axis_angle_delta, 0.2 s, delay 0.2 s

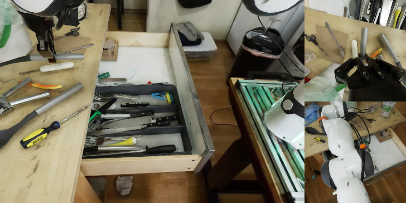R 807 -120 300, 12 -12 -99, -26 95 -15, 20. Camera 501 367 666, -4 -65 -76, -100 -1 6

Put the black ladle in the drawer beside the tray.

position: -0.4 0.2 0.2; rotation: 0.38 0.75 0.54 0.5; gripper: 0.0
